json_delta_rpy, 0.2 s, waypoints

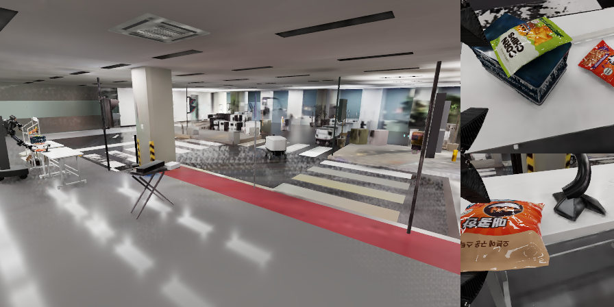R 264 -709 0, 77 -33 -55, -50 21 -84, 77. L 314 398 355, 48 -12 -87, -84 21 -50, 79. Camera -1186 -7449 1100, 77 60 -22, 62 -79 0

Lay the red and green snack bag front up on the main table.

{"right": {"position": {"x": -11.2, "y": 3.7, "z": -9.2}, "rotation": {"roll": -1.8, "pitch": -4.8, "yaw": -0.5}}, "left": {"position": {"x": 0.4, "y": -0.3, "z": -0.2}, "rotation": {"roll": 0.0, "pitch": -0.1, "yaw": 0.0}}}
